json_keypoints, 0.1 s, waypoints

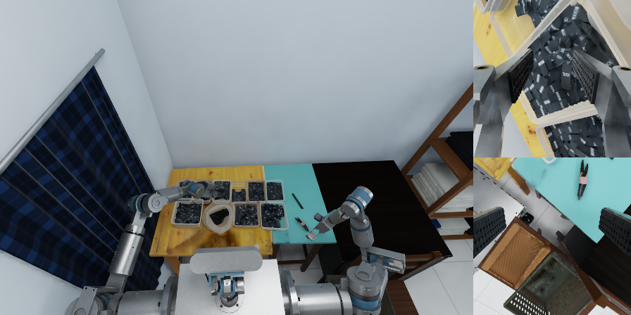R 343 -393 251, 23 7 -97, 62 -78 9, 92. L 692 55 72, 39 -44 -81, -64 49 -58, 43. Camera -129 -25 1336, 66 -1 -75, -4 -100 -1
{"right": {"points": [315.5, -401.2, 367.3, 307.8, -349.0, 245.9, 377.5, -436.3, 255.7]}, "left": {"points": [644.5, 108.2, 168.6, 671.4, 70.8, 53.5, 711.9, 39.8, 90.1]}}

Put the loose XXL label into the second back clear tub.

{"right": {"points": [315.6, -400.9, 367.6, 308.0, -348.8, 246.1, 377.6, -436.2, 256.0]}, "left": {"points": [645.3, 107.9, 169.1, 670.6, 71.4, 53.1, 712.5, 39.2, 90.3]}}
